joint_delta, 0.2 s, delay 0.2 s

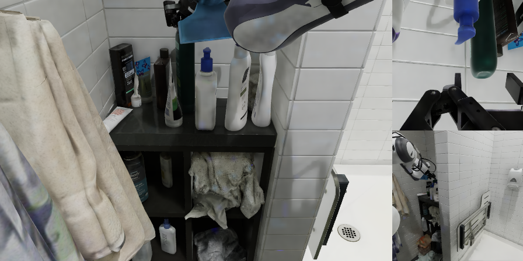R joints 28 36 -5 -79 -49 156 63, 817 334 236, 78 -3 -62, 2 100 -1, 62. Camera 137 488 397, 82 -19 -54, -23 -97 0

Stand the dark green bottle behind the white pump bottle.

R490508513508505513488499
